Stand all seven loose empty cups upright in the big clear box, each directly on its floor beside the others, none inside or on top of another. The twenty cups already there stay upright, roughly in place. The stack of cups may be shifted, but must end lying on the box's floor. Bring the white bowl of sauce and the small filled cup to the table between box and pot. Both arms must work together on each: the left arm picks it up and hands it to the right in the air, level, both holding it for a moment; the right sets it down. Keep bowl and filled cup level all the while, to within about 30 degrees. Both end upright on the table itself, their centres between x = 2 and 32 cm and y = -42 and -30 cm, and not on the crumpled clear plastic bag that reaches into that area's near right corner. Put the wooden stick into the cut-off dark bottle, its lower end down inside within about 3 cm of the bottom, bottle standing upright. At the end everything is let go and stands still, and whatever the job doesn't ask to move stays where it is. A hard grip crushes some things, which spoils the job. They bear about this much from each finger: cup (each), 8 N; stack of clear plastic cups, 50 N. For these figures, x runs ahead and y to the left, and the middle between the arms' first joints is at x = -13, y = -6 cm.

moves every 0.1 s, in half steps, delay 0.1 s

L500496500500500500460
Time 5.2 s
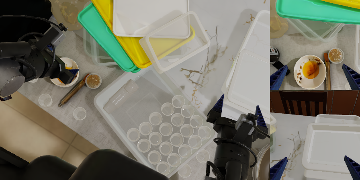C577 R580727296529528591595501469104e542717170 L449728329538584539574498432104e391707263

L500494500500500500460
L500494500500500500464e479482503
L500496500500500500483e479482502
L499502498501500502494
hold
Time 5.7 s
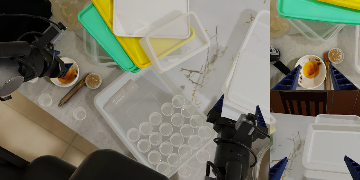C577 R580727296529528591595501469104e542717170 L449728329538584540574498433055e389705263

hold
hold
hold
L493510499498502501500e492496493
L471530496496506502500e481494474
L441558493492506502500e466488450
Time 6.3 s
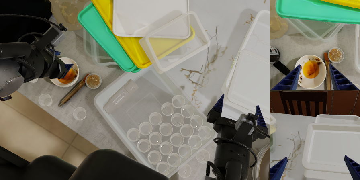C577 R580727296529528591595501469104e542717170 L448729329538584539572499431055e387704261

L410576489488504503500e455478431
L385584483490504507500e451468424
L370580481495500507500e454460420
L369568477497496508500e461458425
L385550478500496509500e471462441
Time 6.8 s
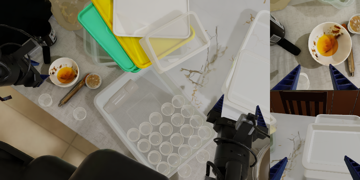C577 R580727296529528591595501469104e542717170 L424748325537587532568498427055e377698245

L426530485499496507500e482474464
L468512493e494488487
L494500501
hold
hold
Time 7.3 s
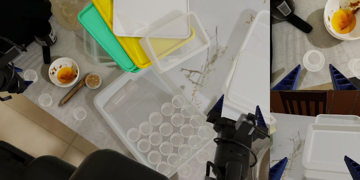C577 R580727296529528591595501469104e542717170 L411753322533589532569500428055e374693238

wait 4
L503514505e504506503
L512536514e512518512
L519542515e516522514
L515524508e509514509
L506506504
hold
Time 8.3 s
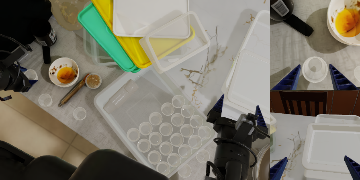C577 R580727296529528591595501469104e542717170 L413759325533589532570500428055e376696240

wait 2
L503502501502502499494
L500502500500502500494
L499502498499500498488
L502500499500500500488
L500500500500500500492
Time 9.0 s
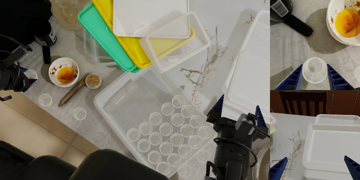C577 R580727296529528591595501469104e542717170 L413759325533589532569500428044e376696240

hold
hold
hold
L510478497
L519458493
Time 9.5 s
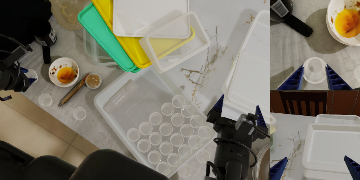C577 R580727296529528591595501469104e542717170 L414758325534589532570500428041e376696240

L531450490
L539454483
L545454482
L543454483
L540458487
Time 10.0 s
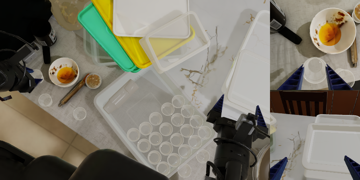C577 R580727296529528591595501469104e542717170 L423747321534589531570499428041e375694241

L539460488
L522476494
L507492501
hold
hold
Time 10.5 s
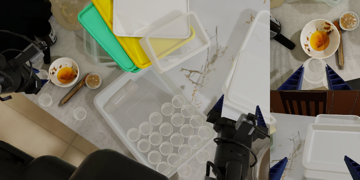C577 R580727296529528591595501469104e542717170 L429741319534589532569500428041e374694244

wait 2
L508500498e501504502
L530502497498506496500e508512512
L564504495497516490500e518522527
L594506492496524487500e527530542
L617504485493530486500e539536557
L635498476495536485500e549538567
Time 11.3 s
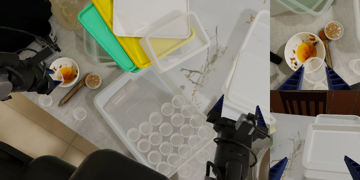C577 R580727296529528591595501469104e542717170 L443742318543587525560494420041e379698251

L647490468496544487500e557534575
L651482457497548488500e565528584
L647476450500552491500e574520586
L636474440502556495500e577510585
L620472437506556499500e581500583
